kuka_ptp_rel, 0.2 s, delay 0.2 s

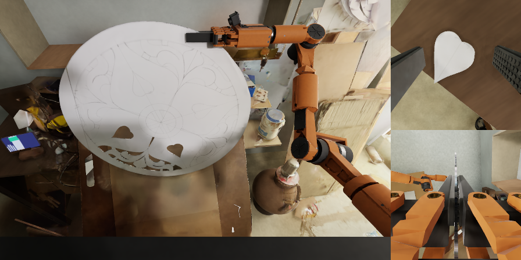R joints 163 -96 -74 -49 77 101 -51, 552 7 598, -7 100 0, 99 7 -15, 2. L joints -141 -46 111 -16 -44 60 -11, 493 926 91, 16 17 -97, 75 -66 1, 72. Torso joints 22. Base. Camera 57 -1 796, 66 -1 -75, 0 -100 1

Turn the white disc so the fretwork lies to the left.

R: PTP_REL {A1 -2.91, A2 0.26, A3 0.06, A4 -0.63, A5 -0.06, A6 -0.05, A7 0.47}
R: GRIP(0.0)
L: PTP_REL {A1 13.99, A2 4.23, A3 -6.53, A4 -23.21, A5 0.21, A6 7.91, A7 -13.92}
L: GRIP(65.8)
SET_base({forward 0.0, left 0.0, turn_left 0.06})
